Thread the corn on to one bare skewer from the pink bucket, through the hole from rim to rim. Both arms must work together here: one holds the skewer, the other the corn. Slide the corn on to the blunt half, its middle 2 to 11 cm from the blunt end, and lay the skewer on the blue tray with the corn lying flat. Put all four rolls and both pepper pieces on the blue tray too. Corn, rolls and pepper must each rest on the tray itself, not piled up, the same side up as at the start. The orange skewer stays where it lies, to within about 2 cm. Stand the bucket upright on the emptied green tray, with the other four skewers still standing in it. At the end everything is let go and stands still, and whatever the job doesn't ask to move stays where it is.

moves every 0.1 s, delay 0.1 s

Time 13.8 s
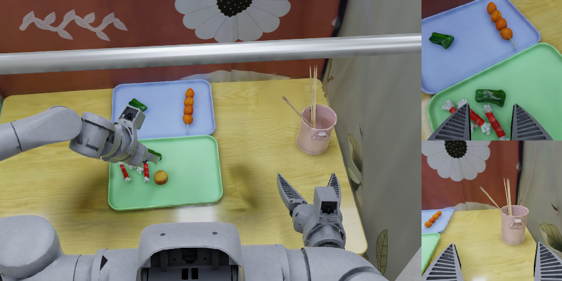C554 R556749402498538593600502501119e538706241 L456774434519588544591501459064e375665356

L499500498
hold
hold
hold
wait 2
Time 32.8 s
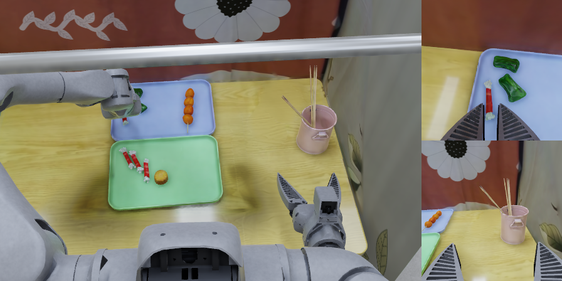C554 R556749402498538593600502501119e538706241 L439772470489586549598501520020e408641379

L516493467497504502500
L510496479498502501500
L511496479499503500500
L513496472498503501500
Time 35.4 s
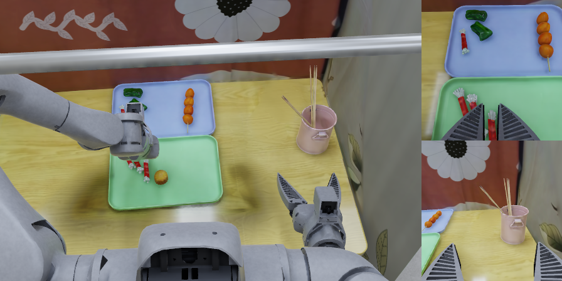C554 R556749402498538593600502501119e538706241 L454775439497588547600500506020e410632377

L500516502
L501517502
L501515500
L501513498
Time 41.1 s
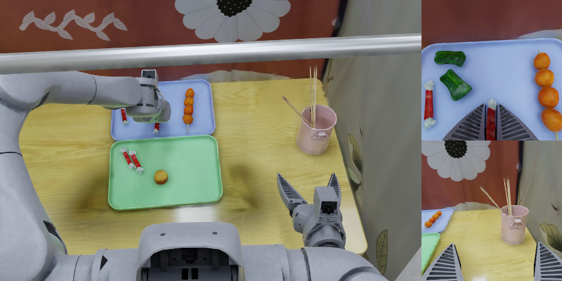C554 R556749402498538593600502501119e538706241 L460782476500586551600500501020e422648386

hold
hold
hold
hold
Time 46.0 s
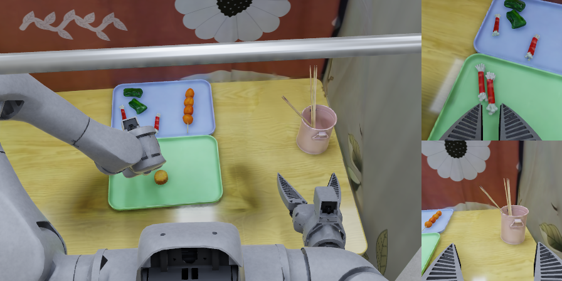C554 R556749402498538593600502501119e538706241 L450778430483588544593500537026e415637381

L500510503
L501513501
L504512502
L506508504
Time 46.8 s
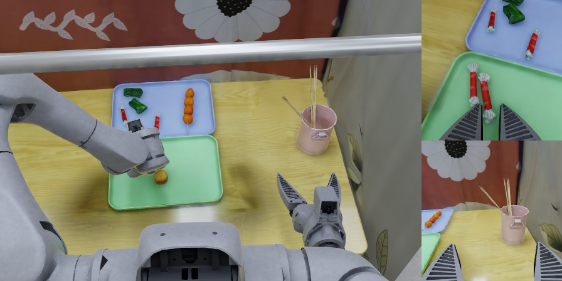C554 R556749402498538593600502501119e538706241 L453783433483588544593500537026e418642383

L504500501
L506501501
L507501502
L505501501
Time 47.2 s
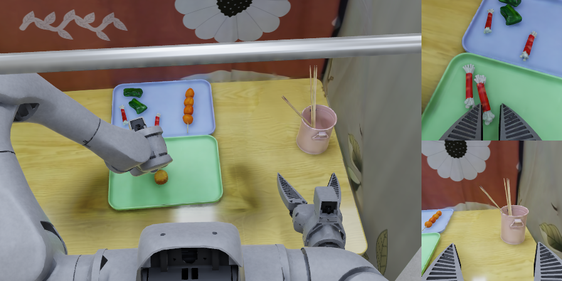C554 R556749402498538593600502501119e538706241 L454783434483588544593500537026e419642384

L503501500
L502501499
L502501499
L502501499
hold
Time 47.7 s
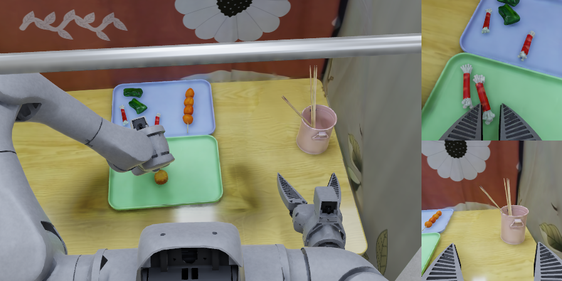C554 R556749402498538593600502501119e538706241 L455783434483588544593500537026e420643384

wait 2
L498500502
L496500504
L495499506
L495500504
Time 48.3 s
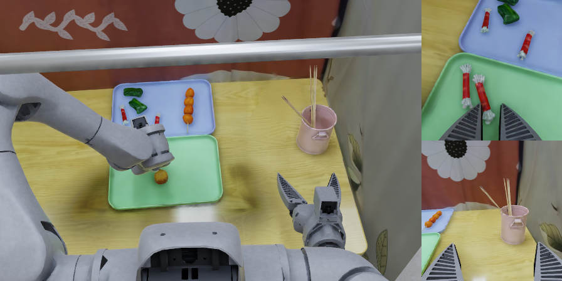C554 R556749402498538593600502501119e538706241 L455783435483588544593500536026e419642384

L494500504
L494499505
L493499506
L494499506e493503499
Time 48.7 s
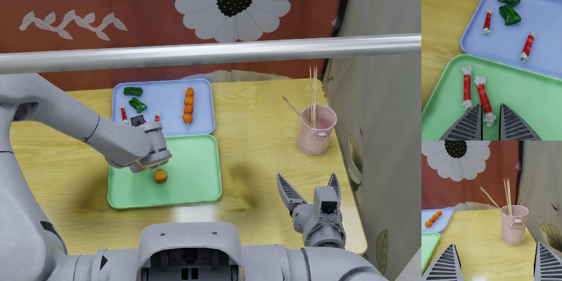C554 R556749402498538593600502501119e538706241 L453783436483589543593500536026e418642383

L496499504e494504500
L498500502
L499500502501500500495
L499499502501500500495
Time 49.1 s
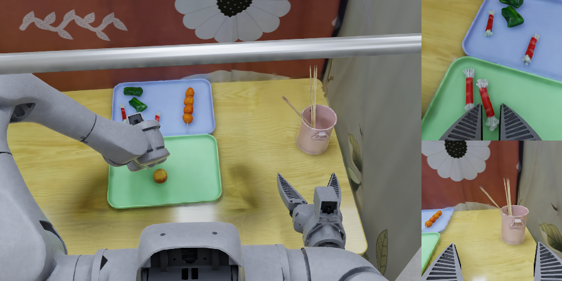C554 R556749402498538593600502501119e538706241 L452783437483588543593500537025e417643383

L500499502500500500492
L500499502500500500492
L500499501501500500492
L500500500500500500494
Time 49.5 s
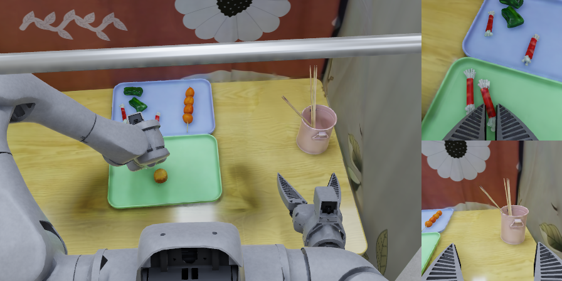C554 R556749402498538593600502501119e538706241 L452783437483588544593500537013e417643383

L499500501500499500495
L499500500500500500495
L500500499500500500495
L500500500500500500495
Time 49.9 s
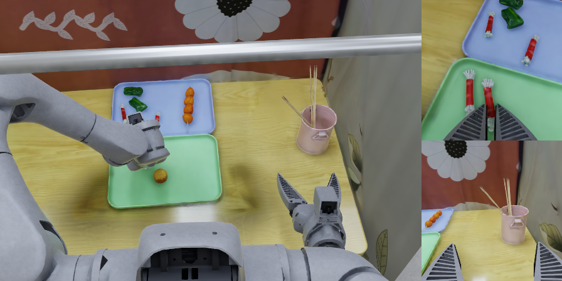C554 R556749402498538593600502501119e538706241 L452783437483588544593500537011e417643383

L500500500500500500506
hold
hold
hold
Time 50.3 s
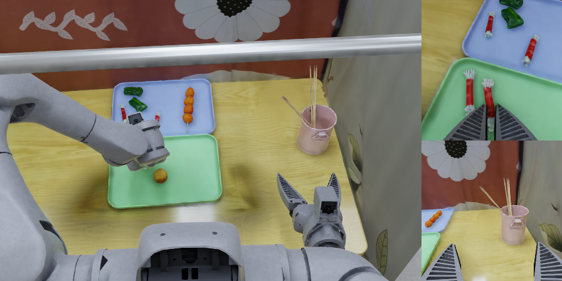C554 R556749402498538593600502501119e538706241 L452783437483588544593500537012e417642383

L500493500
L500487500
L500477507500501500500
L500470514500503500500
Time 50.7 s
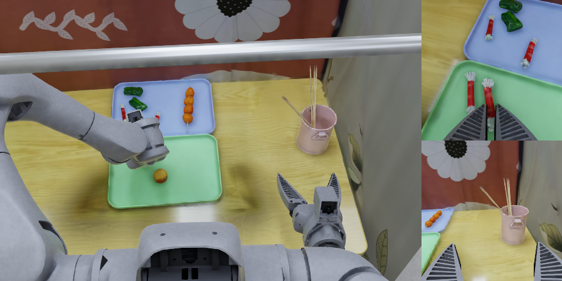C554 R556749402498538593600502501119e538706241 L452779438483588544593500536012e416640382

L500479527501505500500
L500491536501506500500
L500497536501507500500
L501498536502507501500
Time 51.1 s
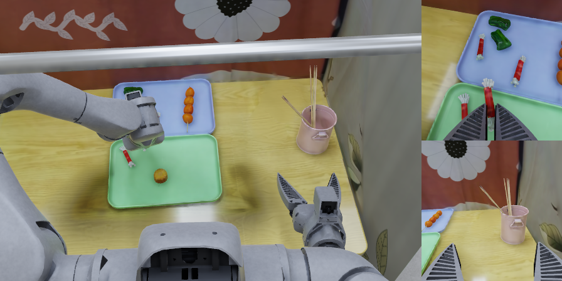C554 R556749402498538593600502501119e538706241 L452773450487588546596499528012e414636380

L500499536501507501500e499509503
L500501534501508501500e498511504
L499503533501507500500
L500502534500507500500
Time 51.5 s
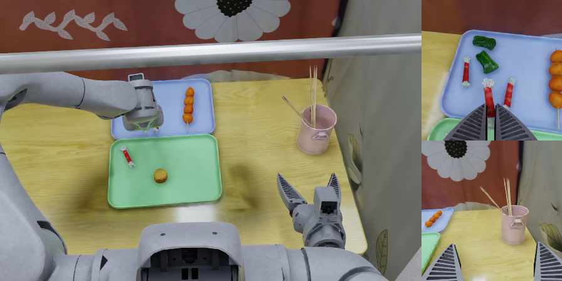C554 R556749402498538593600502501119e538706241 L453773464491587549598500518012e415639381

L501500534500507500500
L501500534501507501500
L501501535501508501500e506515507
L501501534501508500500e506517507
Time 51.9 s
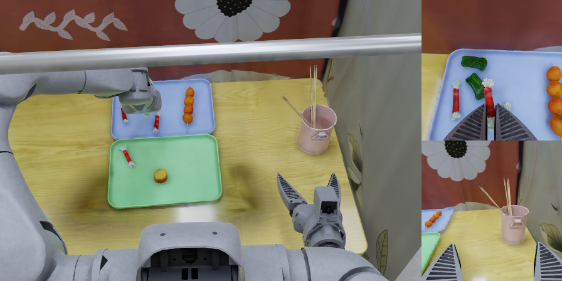C554 R556749402498538593600502501119e538706241 L454772480496586551600500507012e419642384

L497507529500506500500
L499507527500506501500
L501506523500505501500
L502504515500503501500
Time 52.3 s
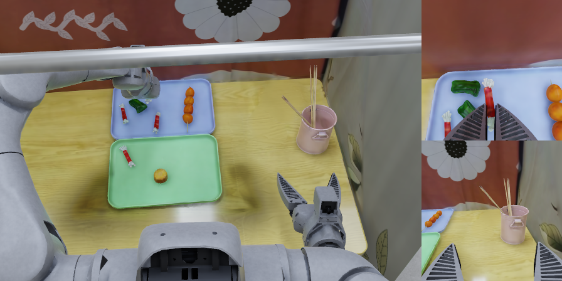C554 R556749402498538593600502501119e538706241 L453774491500586552600500500012e423648386

L502508507
L502512503e500512502
L501513501500502500500e498512502
L496514499
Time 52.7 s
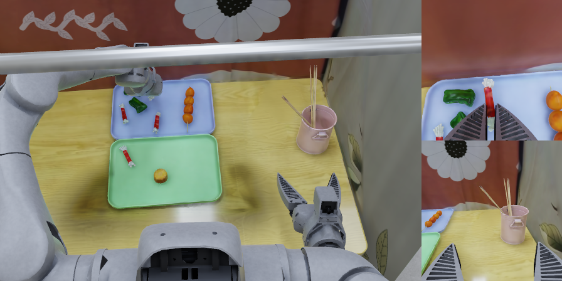C554 R556749402498538593600502501119e538706241 L455777494501585552600500497012e426652387

L497508500
L498506500
L499506500
L499507500
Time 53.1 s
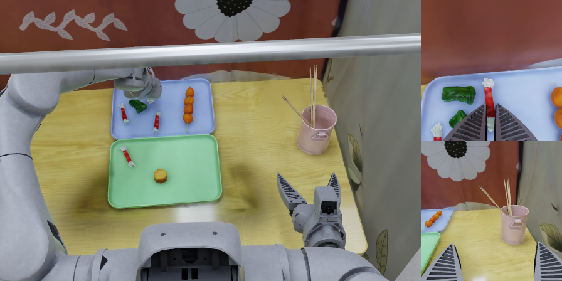C554 R556749402498538593600502501119e538706241 L454780493502586551600500497012e426654388

L499507501
L499506502
L498503502500500500514
L498501501500500500509
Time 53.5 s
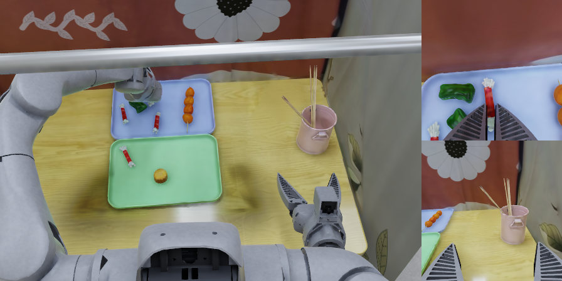C554 R556749402498538593600502501119e538706241 L454782494502586551600500497016e427656388

hold
hold
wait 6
L500494500
L500487500
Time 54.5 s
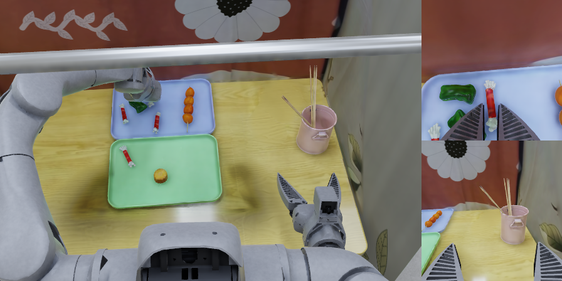C554 R556749402498538593600502501119e538706241 L454782493502586551600500497020e426654388

L499476493500498500500
L498468485500496500500
L498476478501494499500
L496488472501492499500
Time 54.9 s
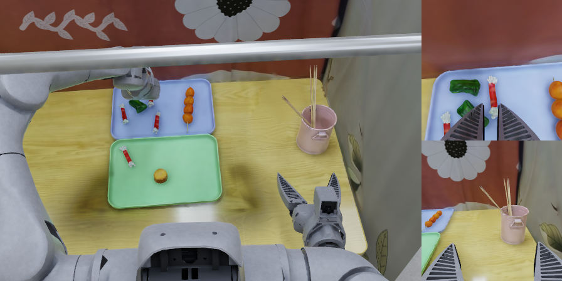C554 R556749402498538593600502501119e538706241 L452774487499586551600501501020e420649385

L496496469500491499500e472495491
L494497468500491499500e473498491
L493501466499492499500
L494500467499492499500
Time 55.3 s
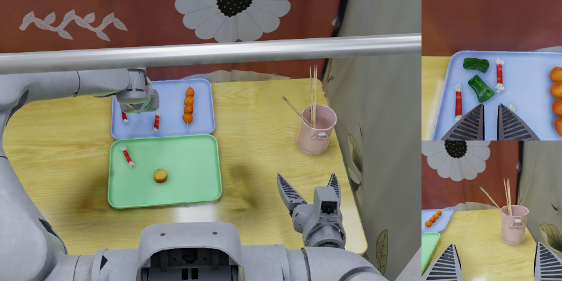C554 R556749402498538593600502501119e538706241 L450774473493587549599501512020e411646382

L495498467500491499500
L494498466500491499500
L494499466499492499500
L494499466499491499500e499487495
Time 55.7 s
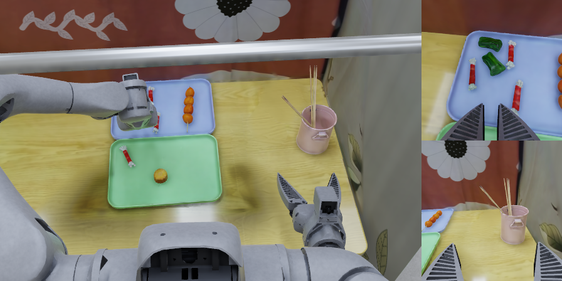C554 R556749402498538593600502501119e538706241 L448774458488587547597501523020e406644379

L494499466499491499500e503485496
L498494472501493499500
L498496483501495500500
L497499485500495500500
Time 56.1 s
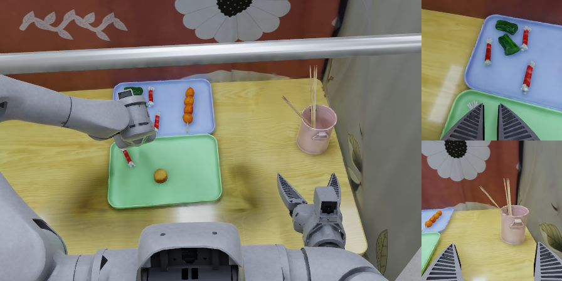C554 R556749402498538593600502501119e538706241 L446774446484588545595500532020e406640378

L496499483500495500500e508488499
L496500481499495499500e510486500
L500494490501497499500
L499496491501497500500
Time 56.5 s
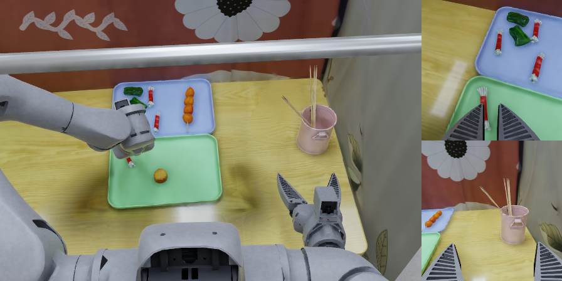C554 R556749402498538593600502501119e538706241 L445774440483588544593500537020e407638378

L498499492
L498499493500498500500
L498499493e507493500
L497499494500497500500e509492500
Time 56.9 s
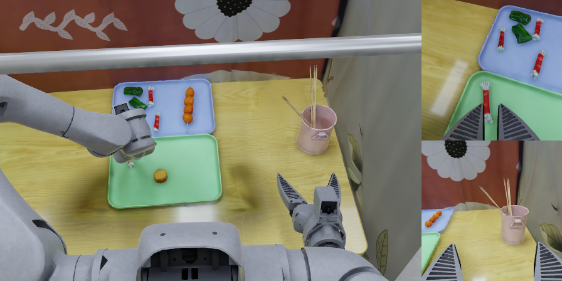C554 R556749402498538593600502501119e538706241 L444775436481588543592500539020e408637378

L500497497
L499498496
L498499495500498500500
L499499498
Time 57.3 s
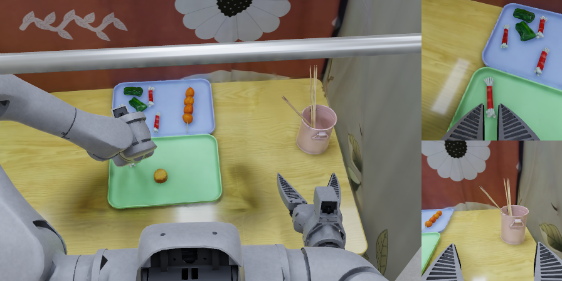C554 R556749402498538593600502501119e538706241 L444774435481588543591500540020e409636378

hold
hold
hold
hold
hold
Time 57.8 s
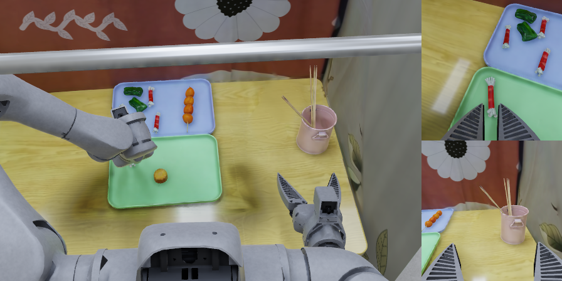C554 R556749402498538593600502501119e538706241 L444774434480588543591500541020e409636378

hold
hold
L497502505
L495505510
L493509513
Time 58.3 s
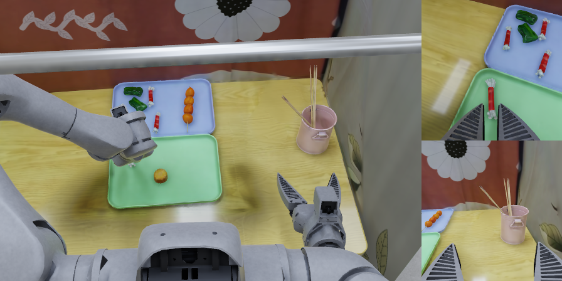C554 R556749402498538593600502501119e538706241 L443774437480588543591500542020e409637378

L492511513
L493510511
L496506508
L498507504
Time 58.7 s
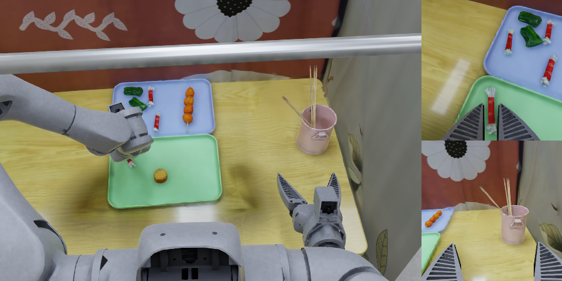C554 R556749402498538593600502501119e538706241 L441778441480588543590500543020e409639379

L499509502
L499509501
L499506502
L499505502
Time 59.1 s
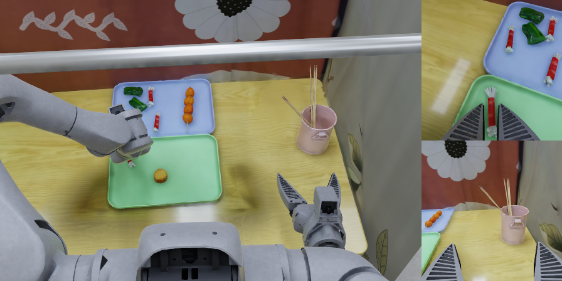C554 R556749402498538593600502501119e538706241 L441781441480588542591500542020e410641380

L499506502
L499507502
L499505503
L499502502
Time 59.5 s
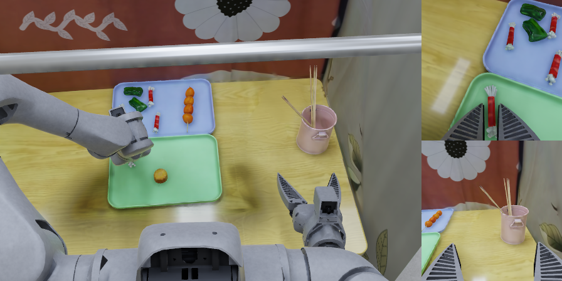C554 R556749402498538593600502501119e538706241 L441783441480588542591500542020e410642380

L499500502
L499500502500500500495
L499500502500500500495
L499500502500501500493
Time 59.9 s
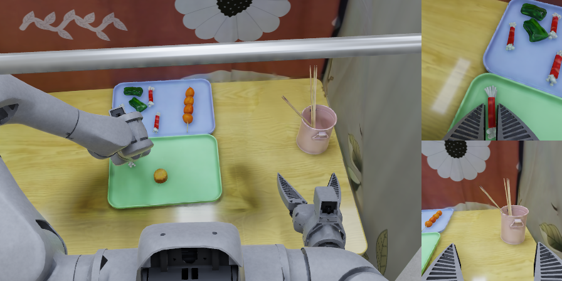C554 R556749402498538593600502501119e538706241 L440783441480588543591500542015e410642381

L500501500500501500494
L499500501500500500495
L500500501500500500495
L500500501500500500495
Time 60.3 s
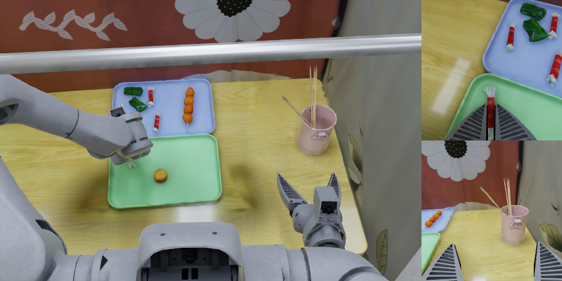C554 R556749402498538593600502501119e538706241 L440783441480588543591500542010e410642381

L500500500500500500495
L500500499500500500506
hold
hold
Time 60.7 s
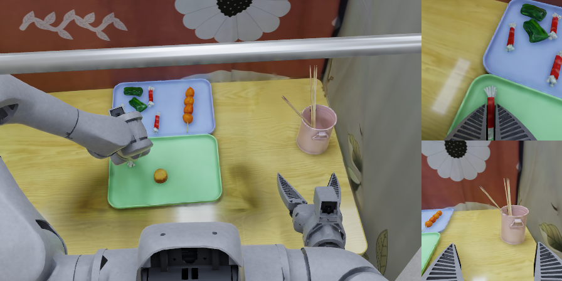C554 R556749402498538593600502501119e538706241 L440783441480588543591500542010e410642381

hold
L500492500
L500485500
L508476509500502500500
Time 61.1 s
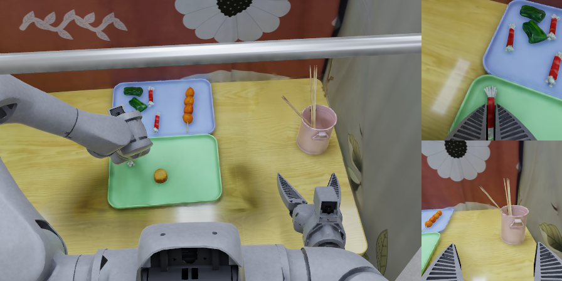C554 R556749402498538593600502501119e538706241 L440780441480588543591500542010e410640380

L516471517501503500500
L519481524502504501500
L522494526501505501500
L524500525500505501500
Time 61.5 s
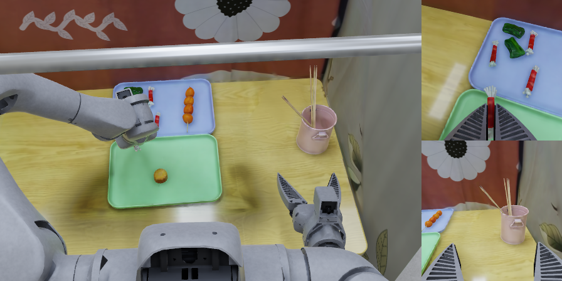C554 R556749402498538593600502501119e538706241 L448772451482587546593500537010e413637380

L516502515500504500500
L517503515500504500500e508509506
L521501522501504501500e512512508
L523502526501505501500
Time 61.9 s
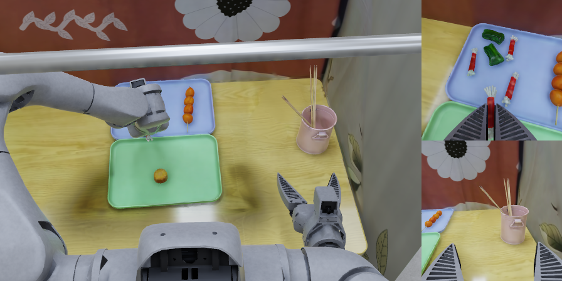C554 R556749402498538593600502501119e538706241 L456772459485587548595499531010e418639382

L515503515500504501500
L517502517500504500500
L522502522501505500500
L521503521501504501500
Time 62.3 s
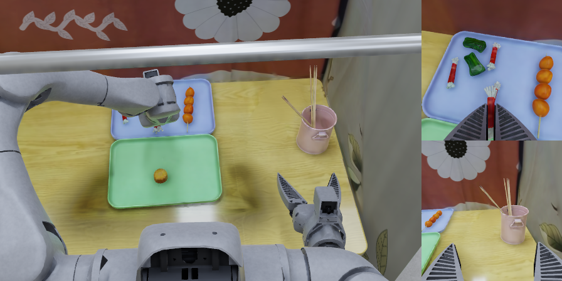C554 R556749402498538593600502501119e538706241 L463773468487586549597500526010e424643385

L516503514500503501500
L511508508e505512504
L507513505500502500500e502515504
L503516501
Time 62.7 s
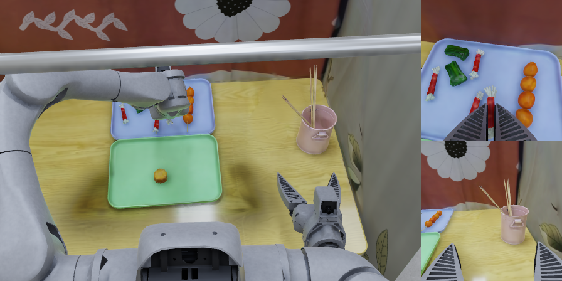C554 R556749402498538593600502501119e538706241 L468775472488586550597500522010e429646386

L503512501
L502508501
L501507501
L500507500
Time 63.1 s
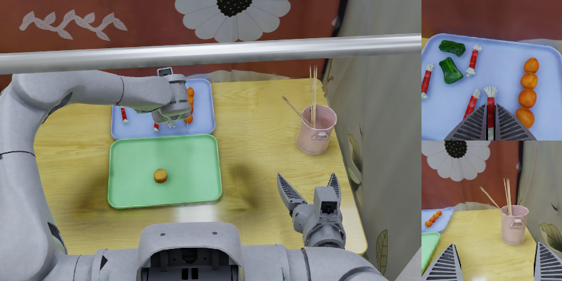C554 R556749402498538593600502501119e538706241 L469779473489586550598500522010e430650387

L500507499
L500507500
L500507501
L500505501
